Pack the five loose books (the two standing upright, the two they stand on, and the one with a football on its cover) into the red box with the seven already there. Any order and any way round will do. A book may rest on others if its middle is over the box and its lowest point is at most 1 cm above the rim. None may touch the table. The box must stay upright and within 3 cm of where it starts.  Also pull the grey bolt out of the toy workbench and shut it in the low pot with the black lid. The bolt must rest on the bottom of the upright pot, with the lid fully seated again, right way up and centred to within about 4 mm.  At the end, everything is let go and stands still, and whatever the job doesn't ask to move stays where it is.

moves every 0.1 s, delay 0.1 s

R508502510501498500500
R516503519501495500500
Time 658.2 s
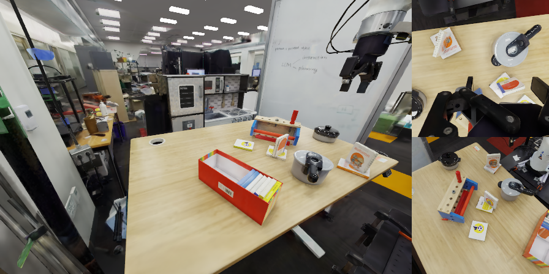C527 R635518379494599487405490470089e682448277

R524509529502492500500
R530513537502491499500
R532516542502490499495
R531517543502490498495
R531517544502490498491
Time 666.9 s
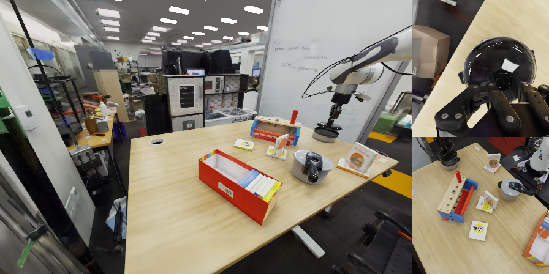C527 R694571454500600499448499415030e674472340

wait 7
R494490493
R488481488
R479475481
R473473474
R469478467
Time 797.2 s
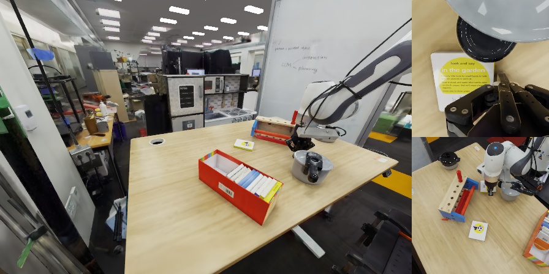C527 R619597396501600500401501515000e659457314

R532498487500491501500
R532499488500491500500
R532499488500492500500
R531499489500492501500
R531499490500492501500
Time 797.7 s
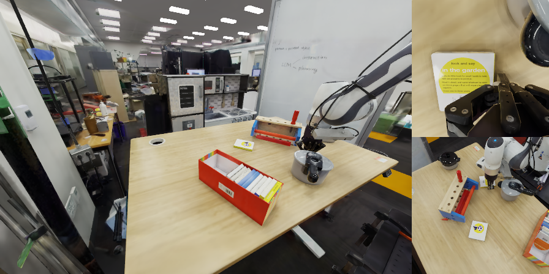C527 R630597394501600500400501505000e663455311

R532499491500492501500
R531499491500492501500
R531499492500492501500
R530499492500492501500
R529499493500493501500
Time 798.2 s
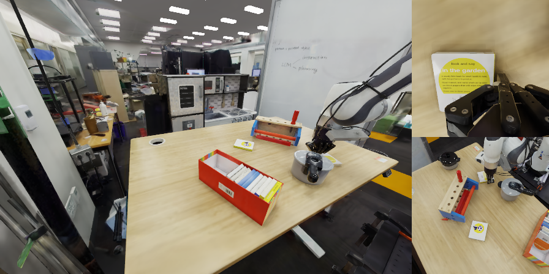C527 R640597392501600500400501495000e666453309

R528499494500493501500
R519499494500495501500
R511500495500497501500
R500488495
R493477496
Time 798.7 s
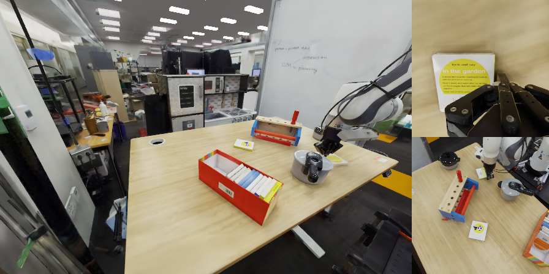C527 R648596392501600500401501488000e669452307

R499471504500500501514
R505468511499500501510
R512473521499500500523
R519479529498500500514
R523487534497499500529
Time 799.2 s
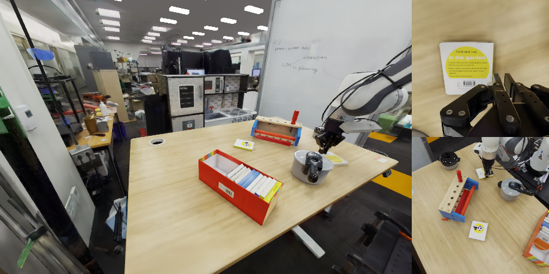C527 R648587396500600502401500489019e671451304

R523493535497499499519
R516499528497500500516
R512505526497500500516
R509507523496500500508
R509507522496500500506
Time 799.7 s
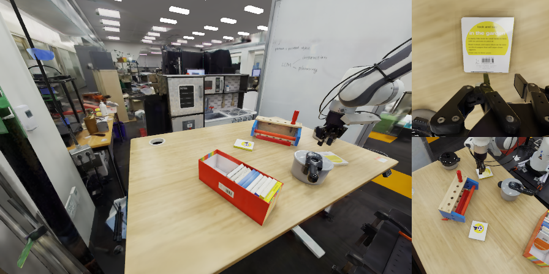C527 R656584407500600503401501488051e671452308

R508506520496500500500
R506505515497500500500
R504507512497500500500
R503508510497500501500
R504509510497500501500
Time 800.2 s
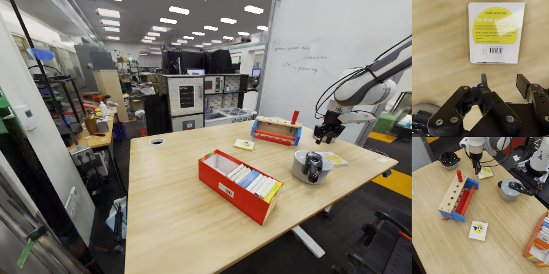C527 R658585412501600503401501488051e670454312

R504509510497500501500
R505509511
R504509510
R502507508
R501505506
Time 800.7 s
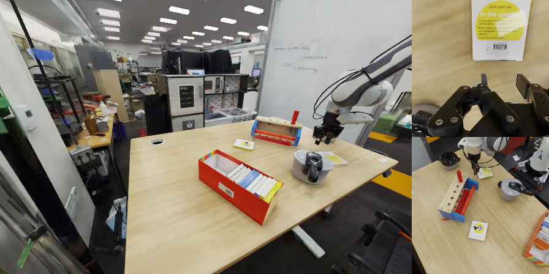C527 R659587414500600502401501488051e670455315

R500504505
R500503504
R500503504
R501503503
R500502502
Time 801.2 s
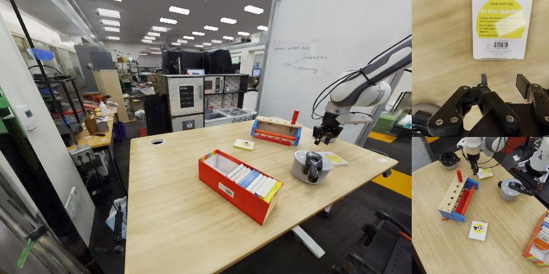C527 R660587415500600501401500488051e670456316

hold
hold
hold
hold
hold
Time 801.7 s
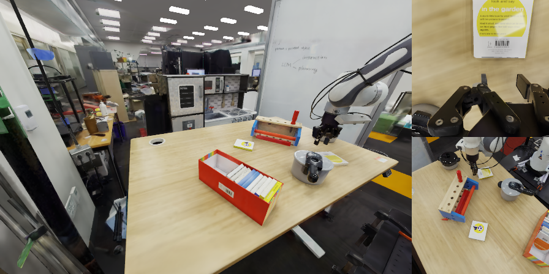C527 R659588415500600500401500488051e669456317

hold
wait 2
R500505504
R500510508
R500518509
R500524509
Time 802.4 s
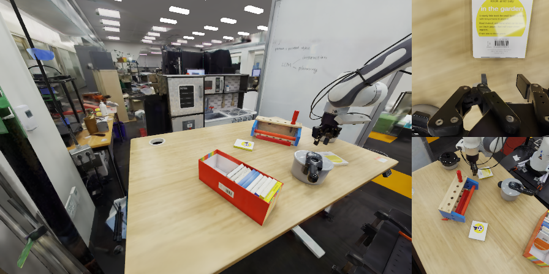C527 R659589416500600499401500489051e669457319

R500527508
R500528507
R500520505
R500512502
R499506503
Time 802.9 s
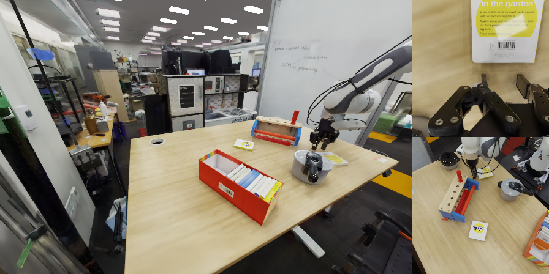C527 R660597415500600497401500489051e667460323

R499502503
R499501497
R500501491
R499500485503498500500
R499499480503496500500
R497497475503489500500
R496496470503483500500
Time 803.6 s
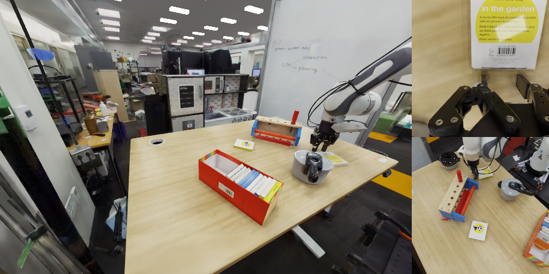C527 R659598413500600497401500487051e667459322

R497496467503479500500
R497496465503476500500
R499496464503475500500
R501496463503474500500
R504496463504474499500
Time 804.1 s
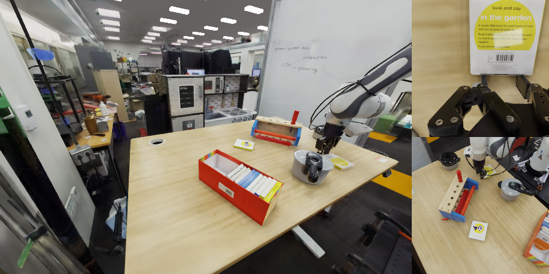C527 R658598402499600497409498459051e669456316

R506496464504474499500
R509496464504474499500
R511496464504473499500
R513496465504473499500
R515496466504474499500
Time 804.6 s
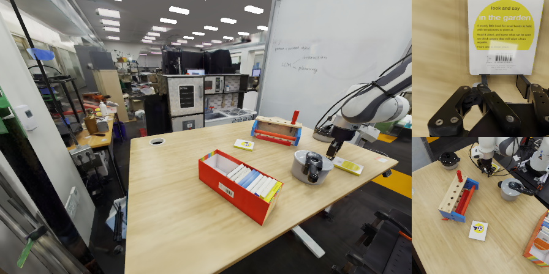C527 R659598392499600497424498435051e671453309

R516496467504474500500
R518496468504474500500
R521497470504475499500
R523497471504476499500
R528497474504483499500
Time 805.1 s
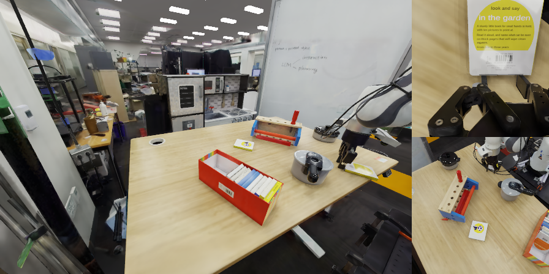C527 R665598382499600497450497413051e674450301

R532497477504489499500
R525497484504494499500
R517497489504496499500
R504487496504498499500
R497476500503500500500
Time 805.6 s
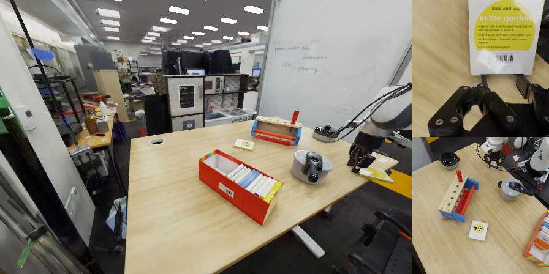C527 R672597377499600497457497410051e677449296

R499474498502507503500
R502474494500515507500
R507478492498521510500
R512483491497524511500
R515486491497524511506
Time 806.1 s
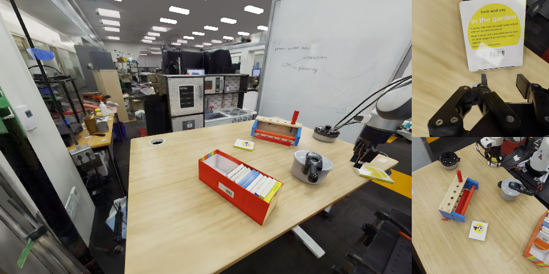C527 R672590376489599496443490418051e680448290

R515489491497525511506
R515490491496525511508
R515491490496525511500
R515491490496525511505
R515492490496526512500
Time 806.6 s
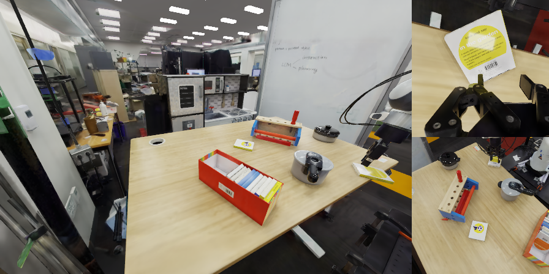C527 R677588373472596496424476439061e683448286

R515492490496526512505
R515493489496526512500
R515494489496526511505
R515494488495526511500
R514495487495526511505
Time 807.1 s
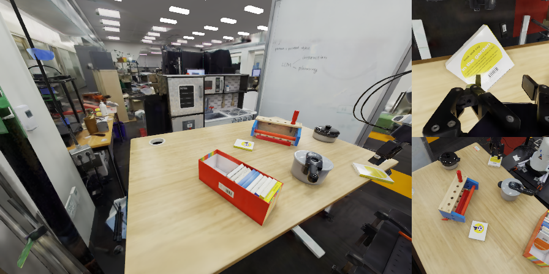C527 R682586371458591501415461464068e685448284

R514496486495526512500
R514497485495526512500
R514498485495526512500
R514499485494526512500
R512499485494525511500
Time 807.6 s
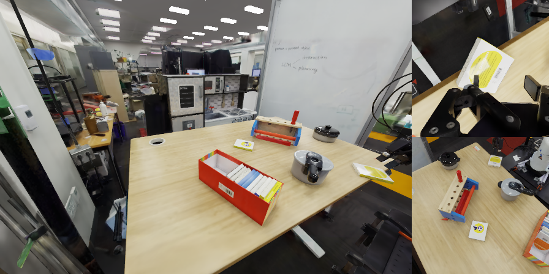C527 R689584368444582512417444496072e687448282

R508500487495519508500
R507501488496517507500
R505502488496515506500
R506502488496516507500
R505503488496514506500
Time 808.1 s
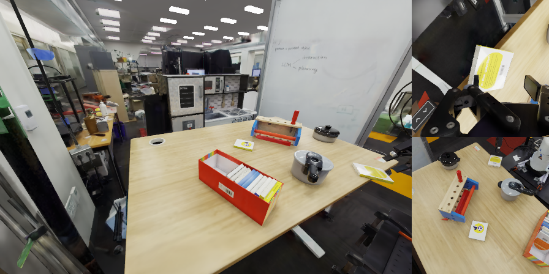C527 R692584367440577520423437513072e689448281

R503505489496515506500
R501508490495516507500
R499508491496513506500
R500508491496509503500
R500507491496505501500
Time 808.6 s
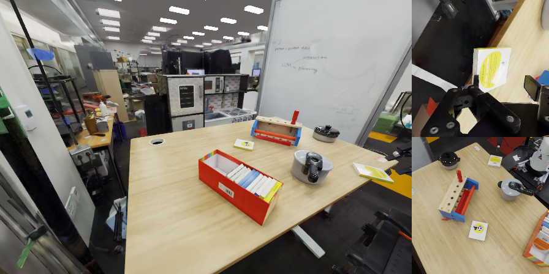C527 R693584366437573529432431526072e689448281

R500507491496503500500
R501507492497503500500
R501507492497503500500
R501506493497502500500
R501505495
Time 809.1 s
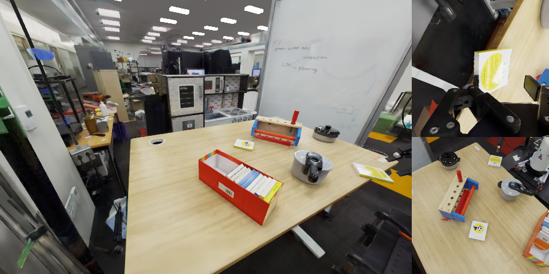C527 R693585364437572529434431529072e689448281

R501503497
R501502499
hold
hold
hold
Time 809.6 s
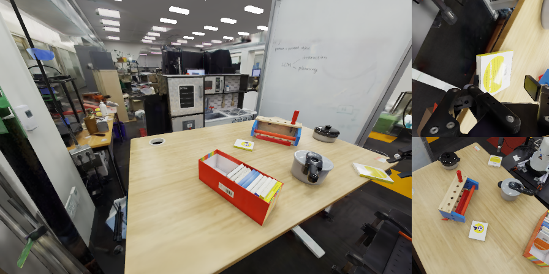C527 R693586364437572529434431531072e689448281

hold
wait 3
R497508499
R494517499500501500500
R489524501500502500500
R485529503
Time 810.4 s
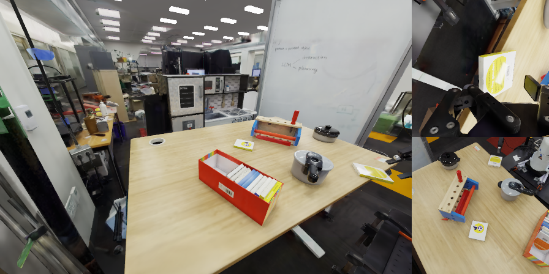C527 R693588363438573529434432532072e689448283

R481529506
R480528509
R480523511
R481519513
R488512512
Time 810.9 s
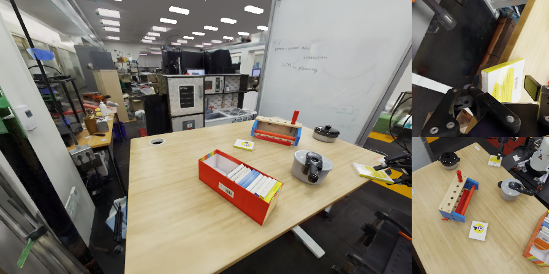C527 R685597364438573529436431534072e688449294

R495506510502499498500
R500502509503500498500
R502500509503500499500
R501492509503500499500
R499484509503500499500
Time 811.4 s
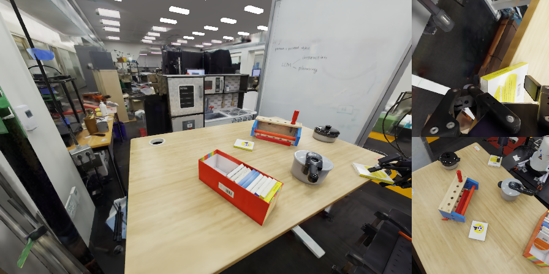C527 R683599365438573528435432534072e686450297

R497476509503500499494
R494469507502500500494
R492467505502500500486
R490468503501500500490
R491476500501501501460
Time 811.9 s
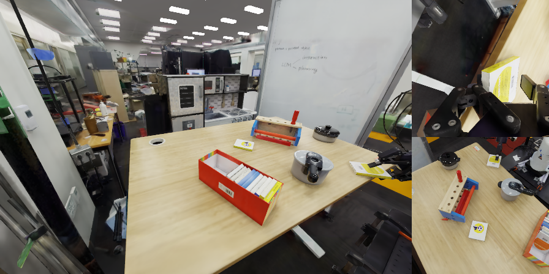C527 R683592369439574529434433532055e687449290

R493484497501501501460
R495490495501501501460
R497494494500500500460
R497496495500500500470
R498496495500500500478
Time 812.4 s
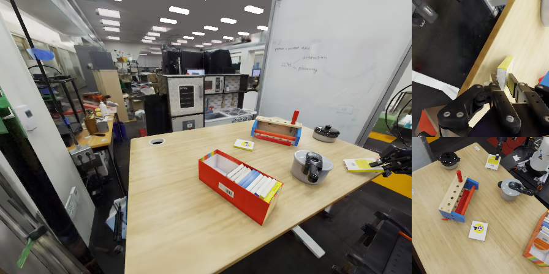C527 R682589369439573530434432532022e688448284

R499499494500500500479
R500501493499499500480
R500503494499499499480
R500504496
R500505497
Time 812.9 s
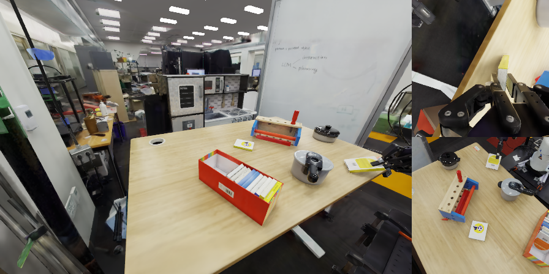C527 R681587369439573531435431532019e688448281

R500505497
R500505497
R499495497
R499484498
R499471498
R498460500
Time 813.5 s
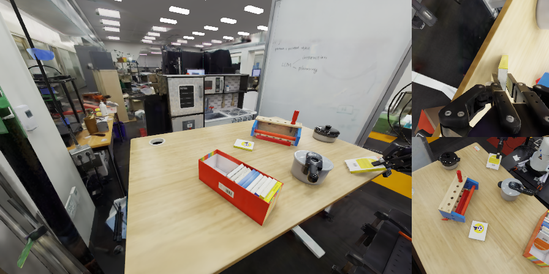C527 R681586368439574528433433532018e688448278

R498456503502502502490
R497456504503502503485
R496465505504502504487
R494472506504502505487
R494478506503501505487
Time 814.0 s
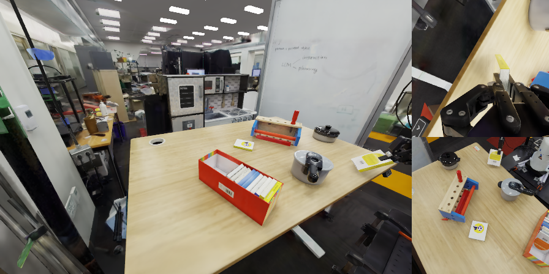C527 R682578367442576528431435533013e687449266

R494481506502501505490
R495482507502501505490
R495482507502500505490
R497484507502500504490
R499487507502501503490
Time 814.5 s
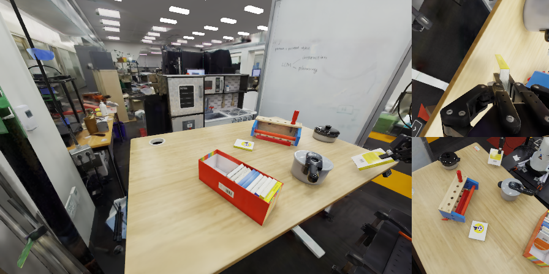C527 R681575367440575529433434533013e686450263

R500492506
R500496504
R500500502
R500501502
R500502501
